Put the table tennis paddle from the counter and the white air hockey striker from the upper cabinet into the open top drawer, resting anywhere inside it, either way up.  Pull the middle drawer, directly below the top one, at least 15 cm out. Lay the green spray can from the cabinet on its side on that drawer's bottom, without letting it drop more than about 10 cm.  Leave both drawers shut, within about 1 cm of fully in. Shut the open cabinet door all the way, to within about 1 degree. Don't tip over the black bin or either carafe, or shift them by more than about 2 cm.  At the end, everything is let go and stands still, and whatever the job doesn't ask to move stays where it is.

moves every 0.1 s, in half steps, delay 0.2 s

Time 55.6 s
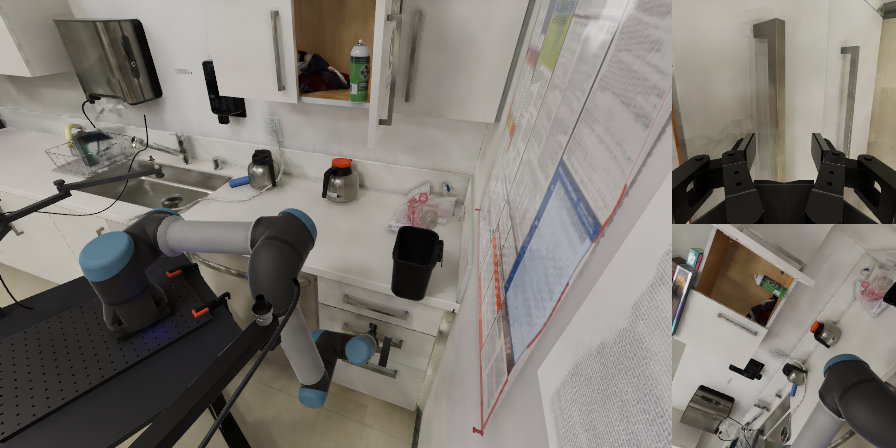C535 R534758430523574563474567431050

R504542516
R502532512
R503524508
R497514492
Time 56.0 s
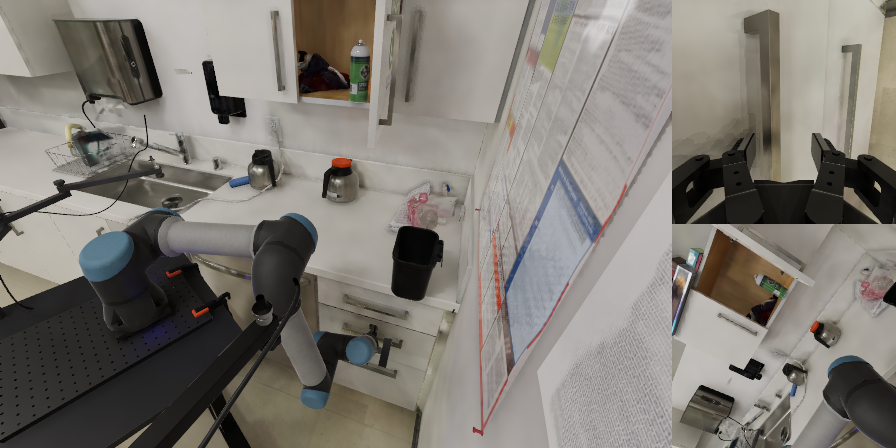C535 R534762432523574563474567431050

R493506479
R488502468
R483502459
R482500456
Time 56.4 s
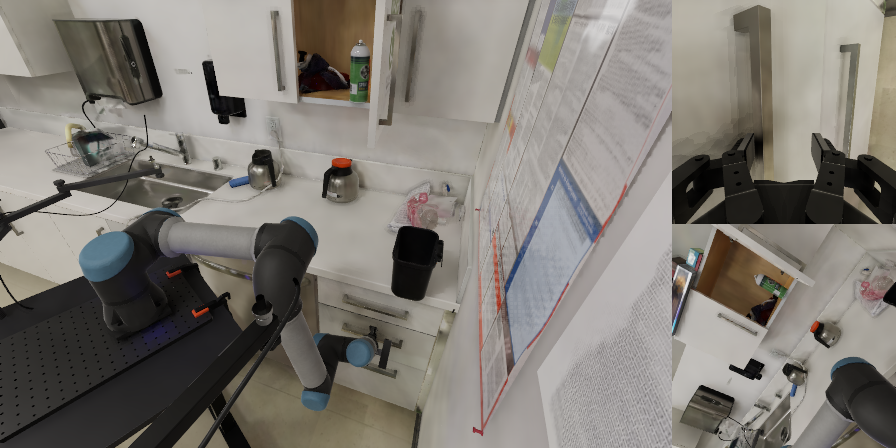C535 R534764432523574563474567431050

R480500452
R480500450
R481500454
R480500452
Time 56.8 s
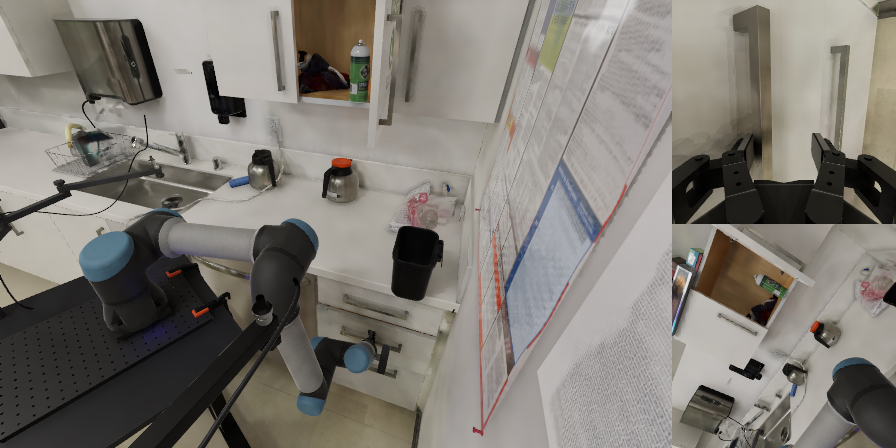C535 R533765427523574563475567431050

R480498452
R480498452
R480498450
R480498450
